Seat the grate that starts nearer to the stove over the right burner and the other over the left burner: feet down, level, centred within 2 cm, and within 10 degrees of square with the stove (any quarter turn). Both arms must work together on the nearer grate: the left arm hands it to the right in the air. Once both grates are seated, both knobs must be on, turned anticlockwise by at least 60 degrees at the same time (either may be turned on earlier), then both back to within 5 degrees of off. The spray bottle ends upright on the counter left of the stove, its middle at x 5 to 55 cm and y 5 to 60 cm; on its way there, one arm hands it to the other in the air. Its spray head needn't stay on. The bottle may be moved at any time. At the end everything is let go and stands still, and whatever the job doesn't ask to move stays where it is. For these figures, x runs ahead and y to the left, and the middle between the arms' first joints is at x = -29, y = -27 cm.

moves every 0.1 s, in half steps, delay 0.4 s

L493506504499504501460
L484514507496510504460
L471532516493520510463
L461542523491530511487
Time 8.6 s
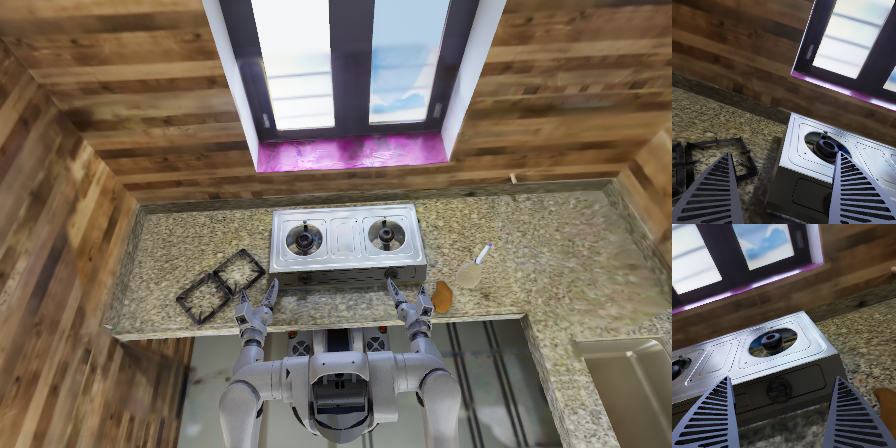C557 R560808385497540592596528491119e550767223 L426799382493534594594470518119e425761217

L445554532487540515495e383506557
L432564539485546519500e357492578
L425570543484552521500
L421572544482554522500
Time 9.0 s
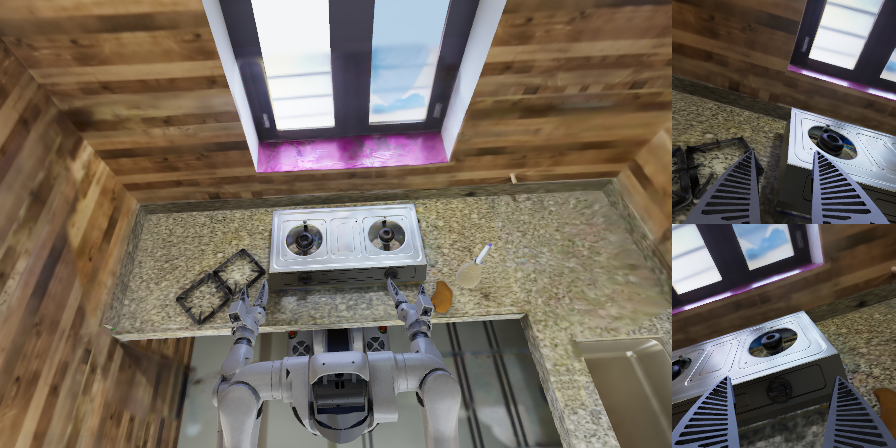C557 R560808385497540592596528491119e550767223 L420803384500537593596475509065e418762220

L419574545482552525500
L425568548485552525500
L446570548486552524500
L461568550486550524500
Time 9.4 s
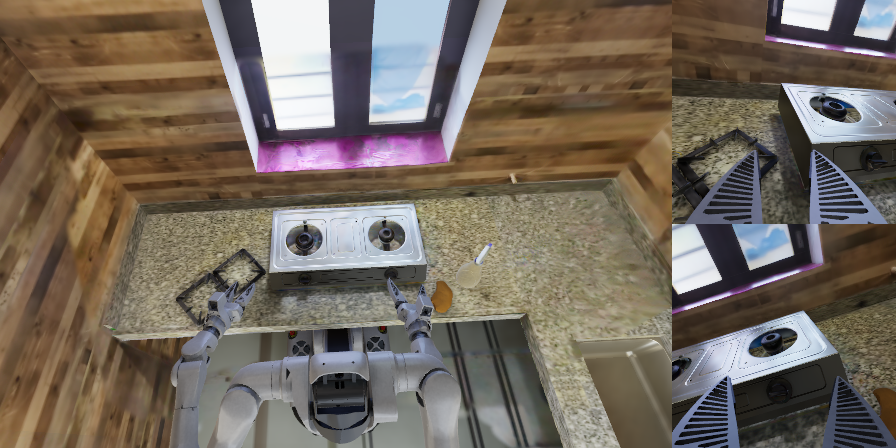C557 R560808385497540592596528491119e550767223 L404819391528551581596488474061e391758239

L477552546489542521500
L484534548495534518500
L494520538498524513500
L493500537502514511500
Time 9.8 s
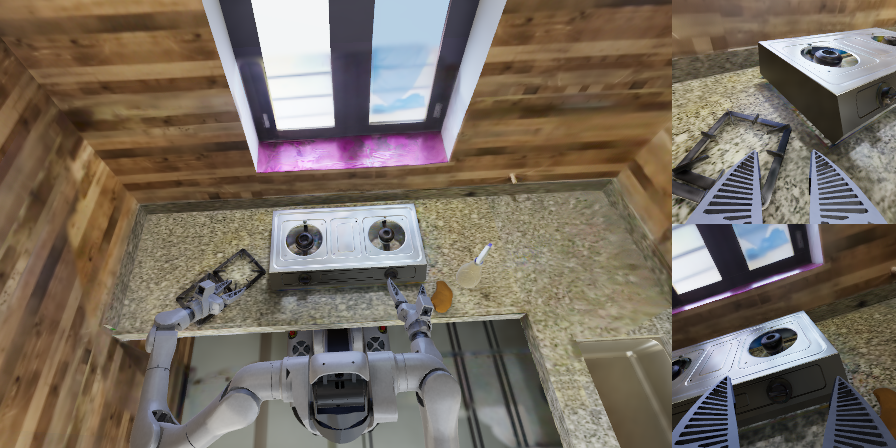C557 R560808385497540592596528491119e550767223 L394835396545563563584494446061e374751263

L496494523503506506500e501508518
L497492511e501512501
L498496504
hold
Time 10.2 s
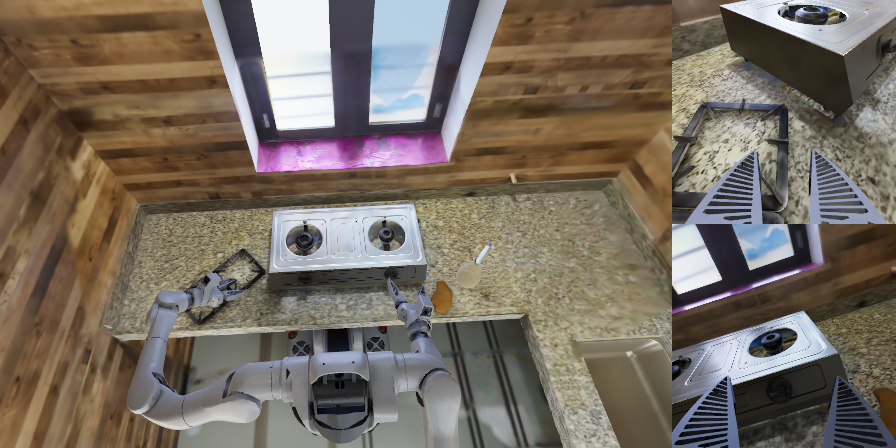C557 R560808385497540592596528491119e550767223 L393846402550572548570499429061e370747285

hold
hold
hold
hold
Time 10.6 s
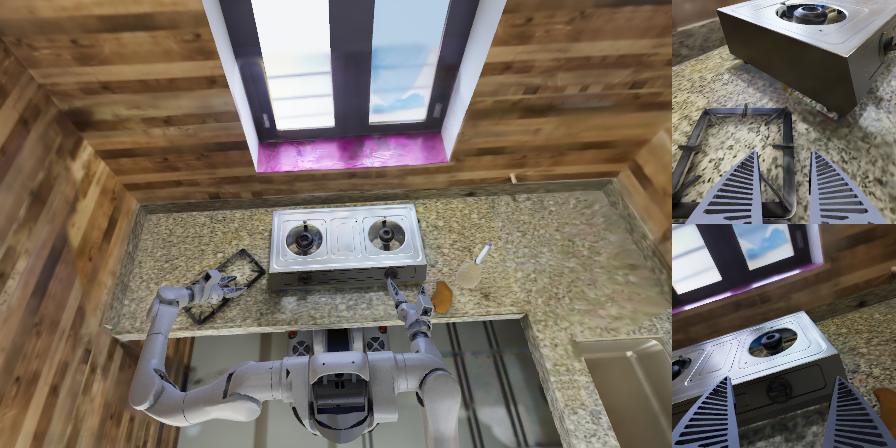C557 R560808385497540592596528491119e550767223 L393845403550572548569500428061e370747287

L504508504
L508514509
L515526519
L520532528
L523528536
L521526538e510540526
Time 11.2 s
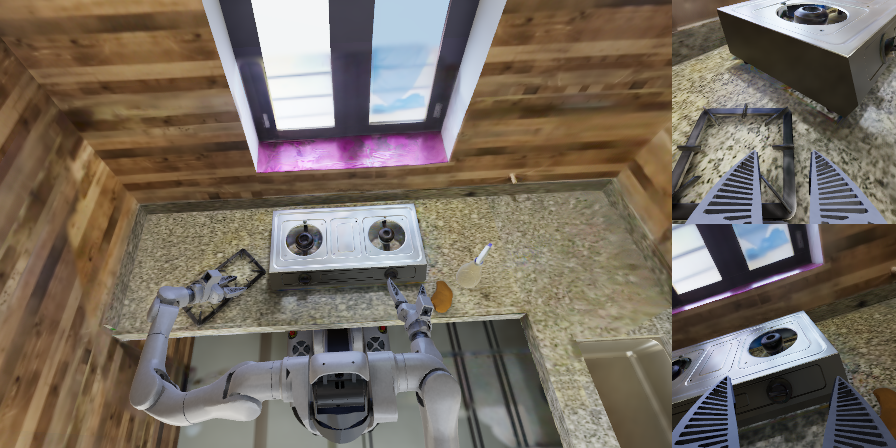C557 R560808385497540592596528491119e550767223 L394846404550572548569500428061e370749288

L516516529e509532519
L516508518
L507506507500502500460
L501506504500502500460
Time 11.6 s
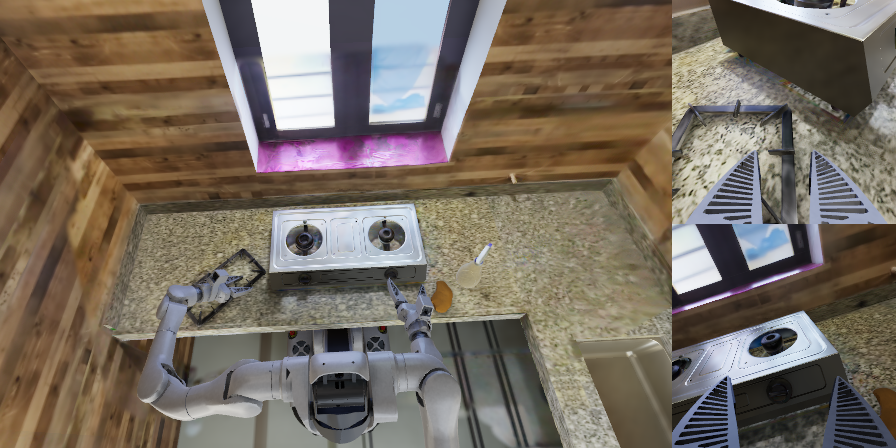C557 R560808385497540592596528491119e550767223 L398854409550573547569500428061e372753292

L501500501500500500460
L503500500501500501465
L501502499500500500465
L501502499500500500465
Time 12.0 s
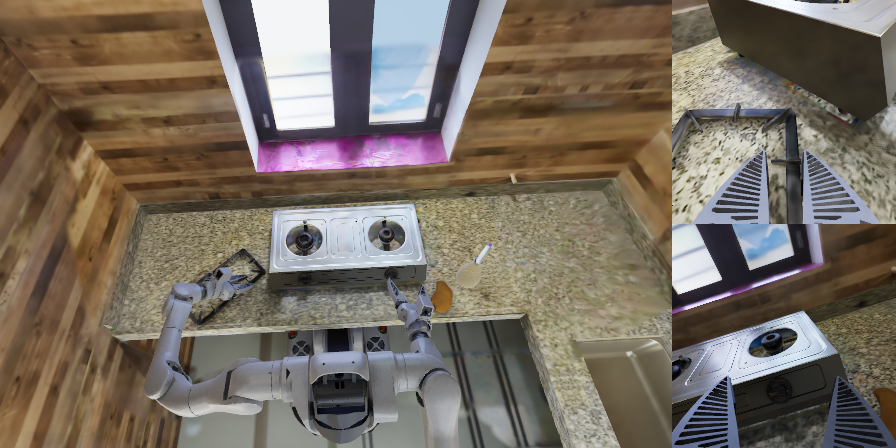C557 R560808385497540592596528491119e550767223 L399855411550572547569500428036e373756294

hold
L503492500
L504482502
L504456504
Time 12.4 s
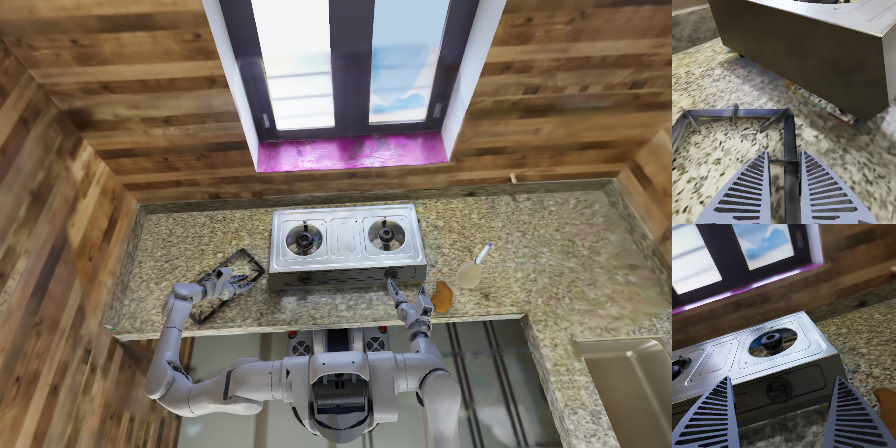C557 R560808385497540592596528491119e550767223 L399855411550572548569500428036e372756294

L501432507501502501490
R490498507500498500460 L500406503500504503490
R480494513500496497460 L503386500499506501490
R456488532500490494464e537548531 L510382496499508501490e492454491
R442482546499484493487e546574553 L516384496499510501490e495462494
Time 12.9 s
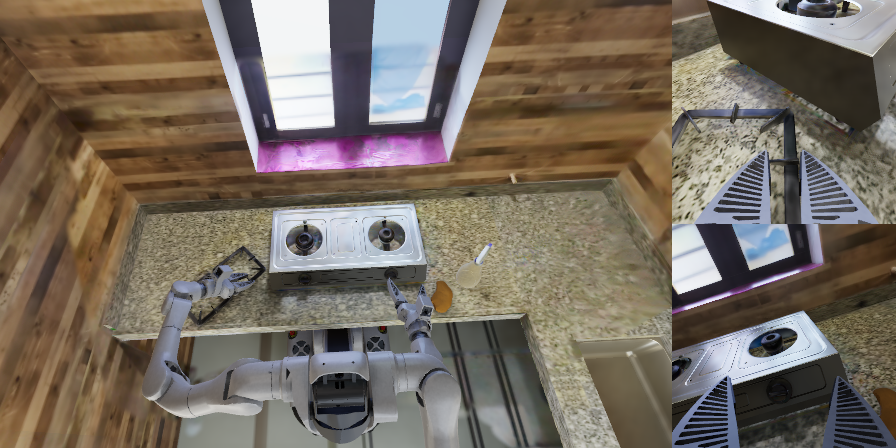C557 R560808385497540592596528491119e550768224 L401848412551572548569500428036e372753293

R414472563500478492494 L542406499499510501490
R401466576502476487500 L563420506500508503490
R391462585503472489500 L596444509500510503490
R391460591505472487500 L616464513501510501490
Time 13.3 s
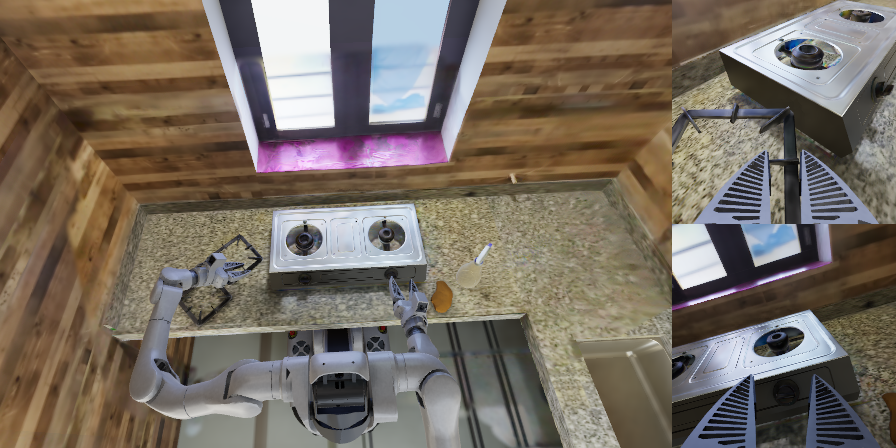C557 R552808390492542591597525497061e554777232 L403824412553571545566499425036e370744291

R392468592503474486500 L630478513501510501490e503524535
R392472592503474486500e490552698 L635480519503510503490e508540547
R392474592502472487500e500528688 L646472525506508500490
R398480593503474486500 L643468528507508499490
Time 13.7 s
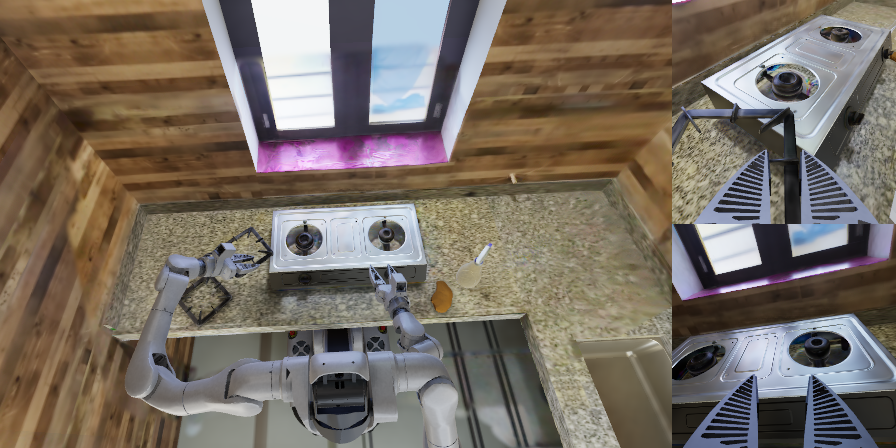C557 R531804405479544588597517514061e557797259 L421814413556572541561498421036e370741295

R402480591503476486500 L643470525506510497490
R402482586502476487500e520474654 L642470526506508497490
R425484578502480487500 L621470524507508499490
R440482567502484490500 L603474519507506499490
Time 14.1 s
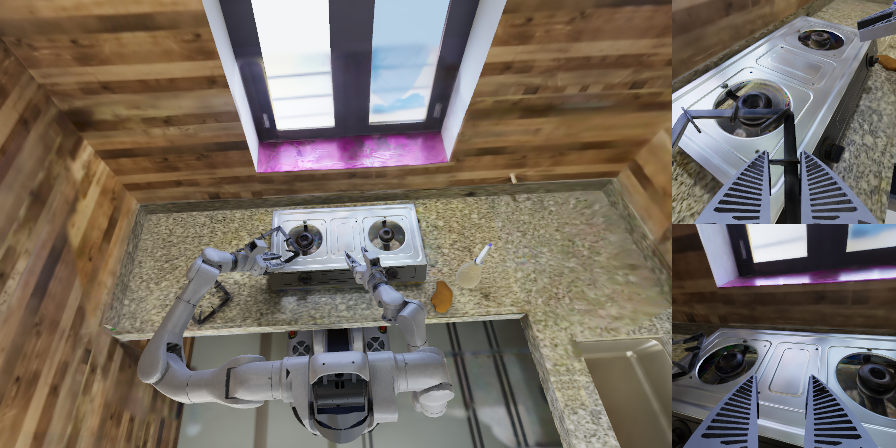C557 R510802419468546583594510531061e556806291 L445815414556574537557498418036e371747304

R453486544502488493500 L569482515504504499490
R469490529502492496500e529478549 L549486509e514498533
R487496515e532486528 L521490508e505490517
R509496513 L504490507
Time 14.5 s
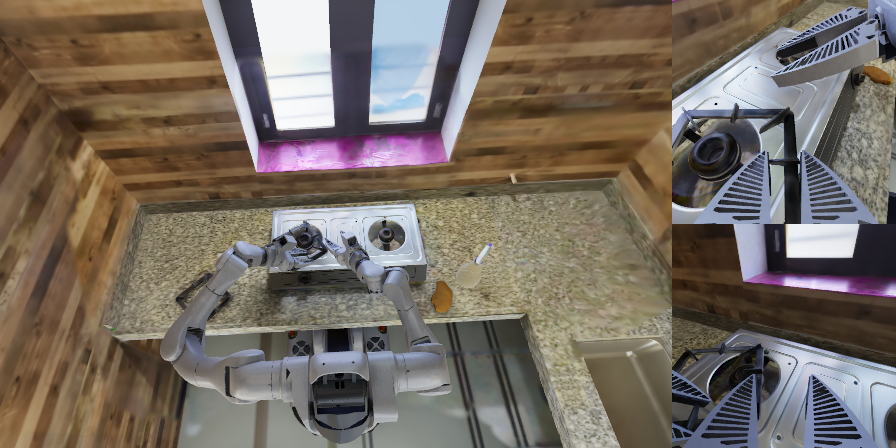C557 R489800436458550576588502548061e558802319 L473813417559573535552499414036e378755320

L498496504
hold
hold
hold
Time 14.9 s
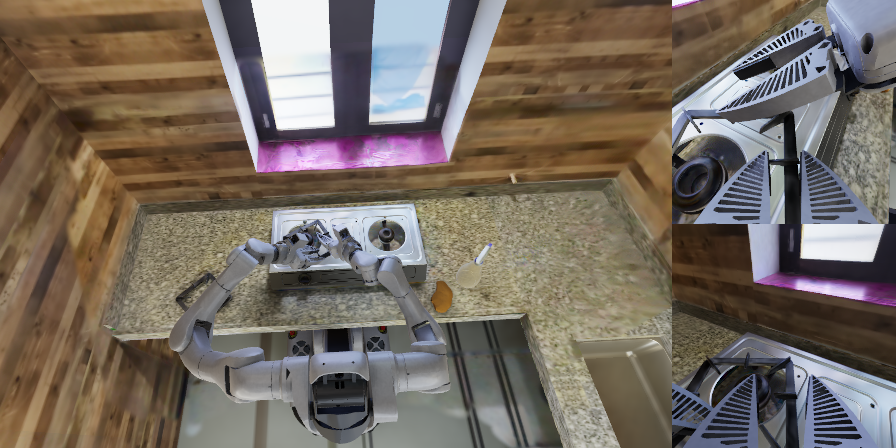C557 R486799439456550575586500551061e561798327 L480811418560572534550499414036e380756325

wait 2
R497506506
R494516511
R491532519
R491542525e546490506
R492544527e546488509
R500538533
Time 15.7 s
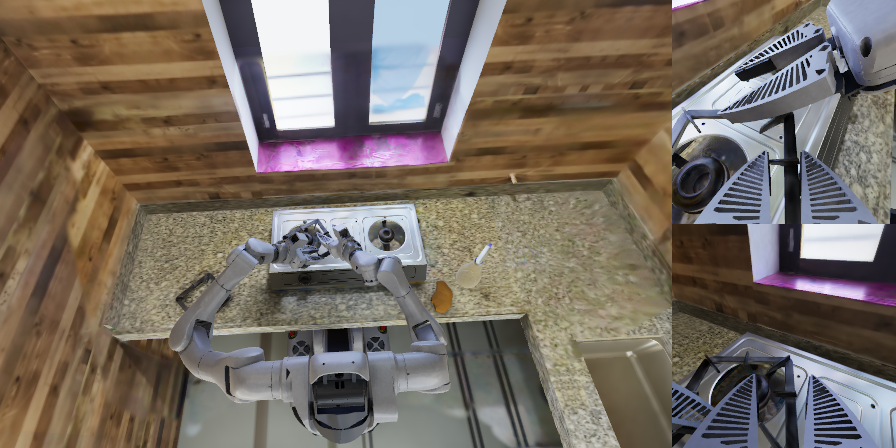C557 R485800440456550574586500551061e563798327 L480811418560572535551500414036e380756325

R498526521
R498516513
R498508507500500500460
R501502504500500500460
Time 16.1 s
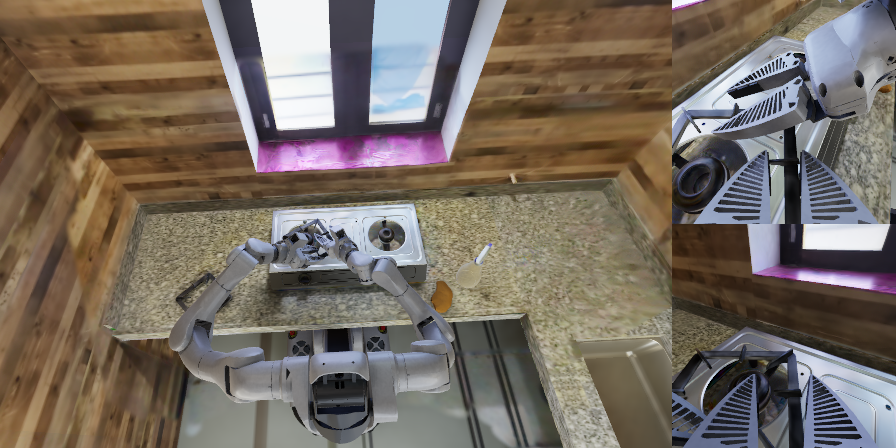C557 R482809444456550574586500551061e568797328 L479811418560572535551500414036e380756325

R499500501500498500460e511496503
R497500500500498500463e511496503
R500500500500500500463
R500500500500500500463
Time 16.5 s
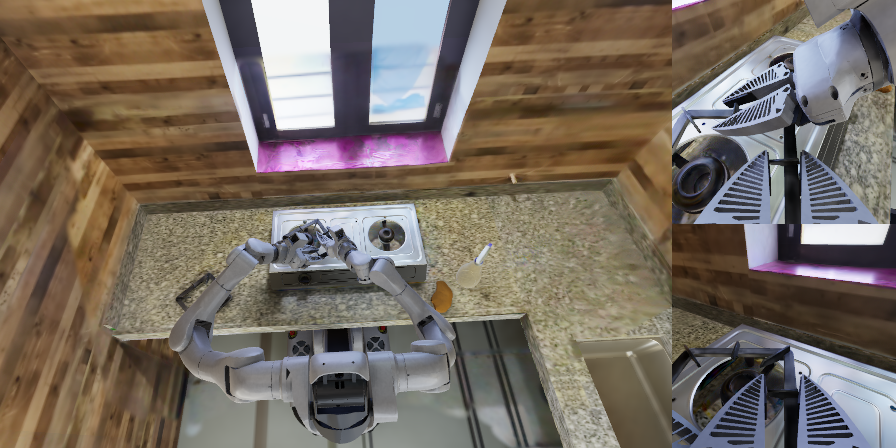C557 R482811446456550575586500550038e569796328 L479811418560572535551500414036e380756325

hold
L500500500500500500527
L500500500500500500527
L497496497500500500525
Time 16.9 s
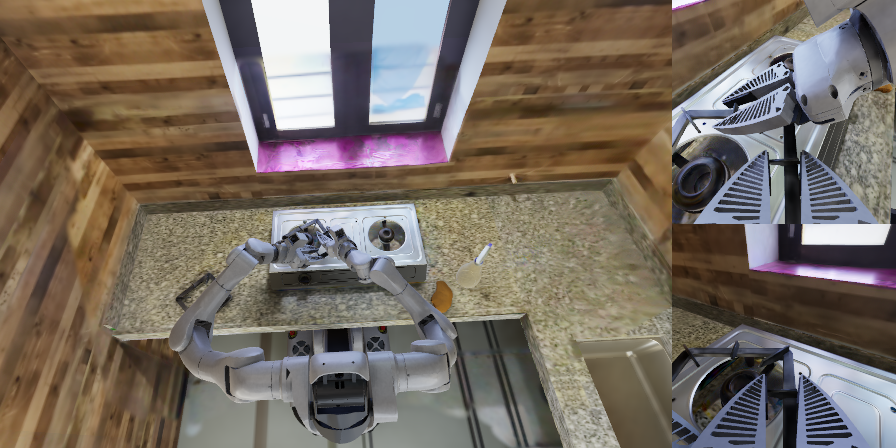C557 R482811446456550574586500551038e570796329 L479811418560572535551500414036e380756325

L494494497500500500505e489478497
L483484488e482468487
L462472492
R506500500 L441472481503490503500
R513500502501502501490 L425480469501484501500
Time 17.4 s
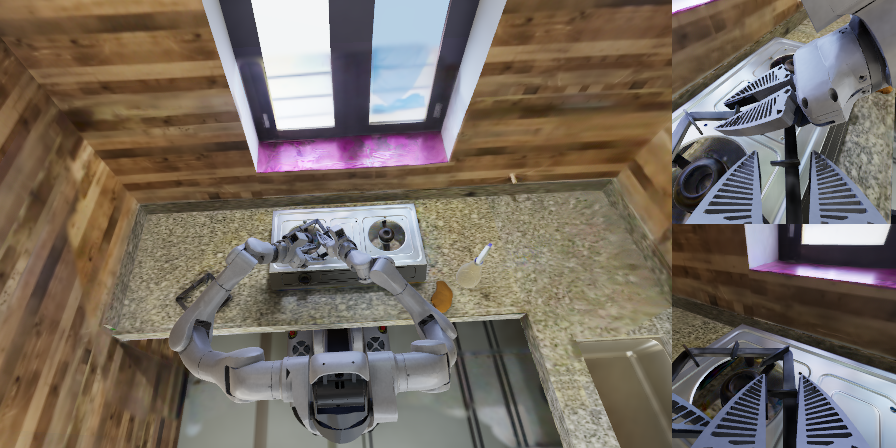C557 R482811446456550574586500551038e570796329 L480810417561572534550499414061e379755324

R528498504501506501490 L401516455500474503500e464472391
R542496504500508500490 L386534454500464503500e468476369
R558498506500510500490 L376560446498458504500
R571502505500512500490e533498480 L376578438497454503500
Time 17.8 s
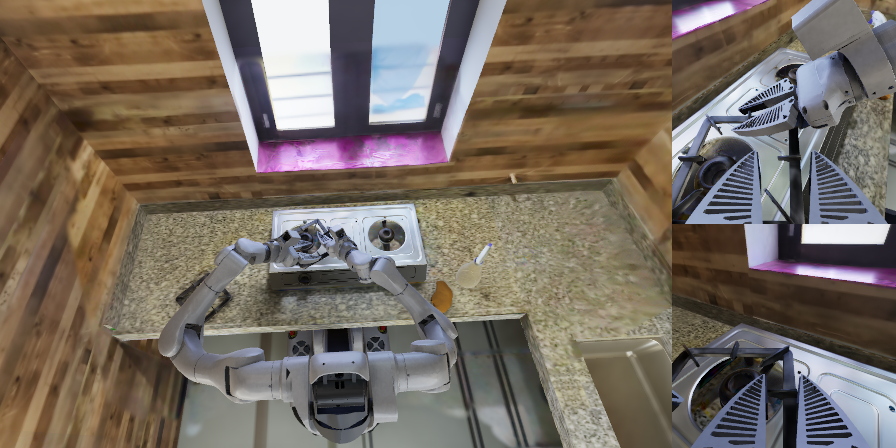C557 R483812446456550574586500551038e571796328 L471800416559569541555502417061e375751314

R586502507500514500490 L381584431496452498500
R596500509501516499490 L382578435497452494500e531548351
R599502509501516499490 L383568442500452494500e536526357
R596504506500516500490 L386566442502452496500
